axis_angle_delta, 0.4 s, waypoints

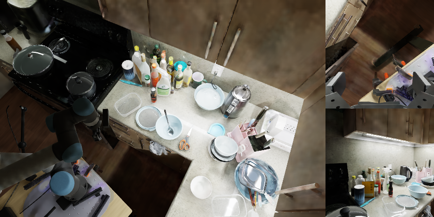R 321 13 335, -1 2 -100, -66 -75 -1, 85. Camera 232 -497 1392, 35 29 -89, 65 -76 1

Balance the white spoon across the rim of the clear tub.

position: 4.0 -2.2 -1.6; rotation: 0.21 0.03 -0.98 8.3; gripper: 8.0
